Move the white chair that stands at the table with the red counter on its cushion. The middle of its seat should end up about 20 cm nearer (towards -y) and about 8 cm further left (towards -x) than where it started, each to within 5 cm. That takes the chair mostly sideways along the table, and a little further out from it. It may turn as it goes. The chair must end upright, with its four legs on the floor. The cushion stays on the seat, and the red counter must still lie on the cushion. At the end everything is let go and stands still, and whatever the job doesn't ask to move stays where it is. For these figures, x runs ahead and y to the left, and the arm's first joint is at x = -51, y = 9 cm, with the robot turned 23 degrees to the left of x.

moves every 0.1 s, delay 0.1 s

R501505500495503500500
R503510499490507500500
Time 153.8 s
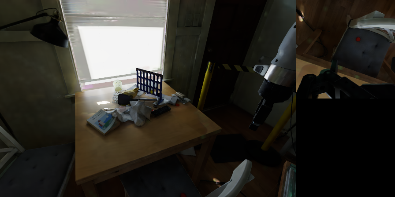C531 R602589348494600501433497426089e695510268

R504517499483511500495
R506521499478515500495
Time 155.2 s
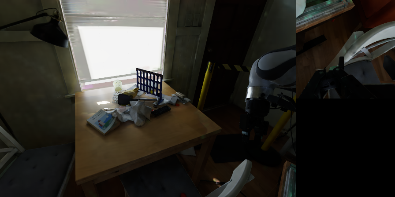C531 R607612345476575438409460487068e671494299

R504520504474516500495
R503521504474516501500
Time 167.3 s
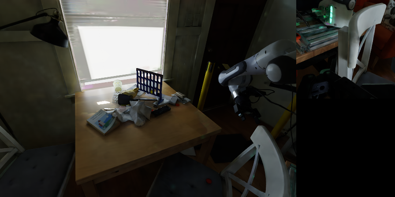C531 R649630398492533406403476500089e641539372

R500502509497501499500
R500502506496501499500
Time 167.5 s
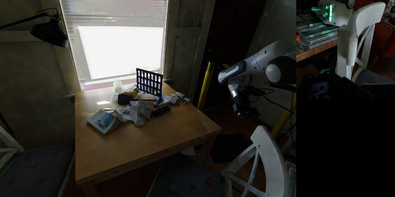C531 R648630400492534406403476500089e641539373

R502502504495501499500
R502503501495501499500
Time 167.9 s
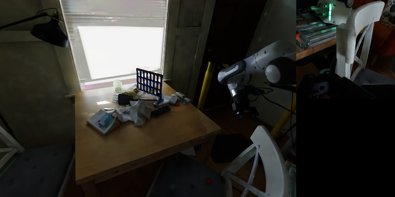C531 R648630401492534406403476500089e642540373

R503503499495501499500
R503503500496500499500
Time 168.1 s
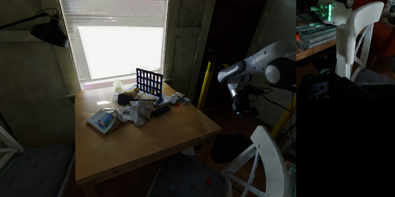C531 R648630401491533406403476501089e642540374

R502503500
R501502501
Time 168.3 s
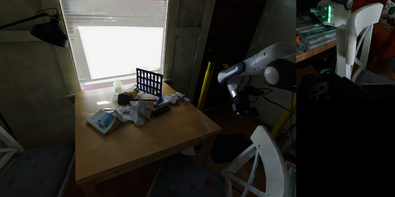C531 R648630401491531405403477502089e642542374

hold
hold
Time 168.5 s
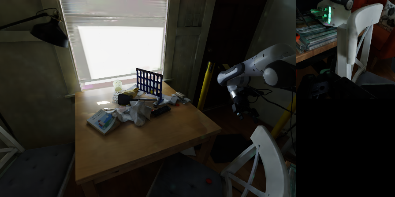C531 R648631401491530405403477502089e643543375

R500498500
R501498499
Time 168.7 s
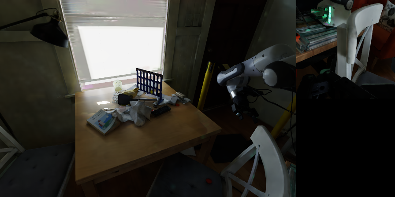C531 R648631401491530405403477502089e643544375

R501498498
R501498498
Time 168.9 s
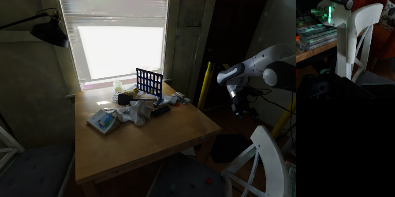C531 R648631401492530405403477501089e643544375

R501499498
R501499498
R501499498
R501499498
R501499498
R501499498
R501499498
R500499498
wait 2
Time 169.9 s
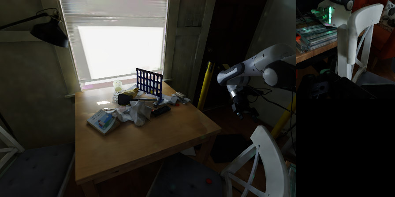C531 R648630401492530405403477501089e643543375

hold
hold
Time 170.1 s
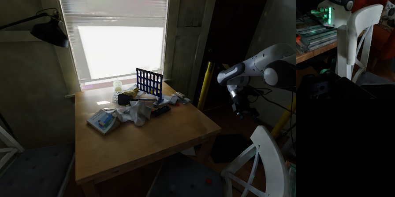C531 R648630401491530405403477502089e643543375

hold
hold
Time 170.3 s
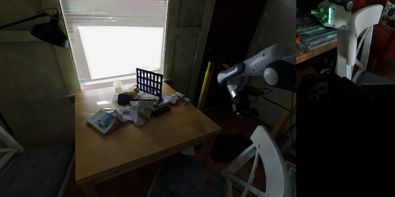C531 R648630401492530405403477501089e643543375

hold
hold
R501502501
R501502501
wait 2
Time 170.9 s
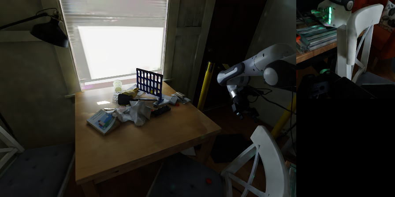C531 R648630401492530405403477501089e642543375

hold
hold
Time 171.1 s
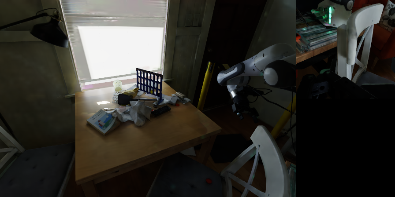C531 R648631401492530405403477501089e642543375

hold
hold
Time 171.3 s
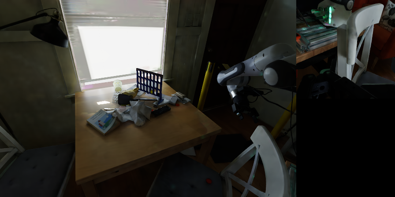C531 R648631401492530405403477501089e642543375

done
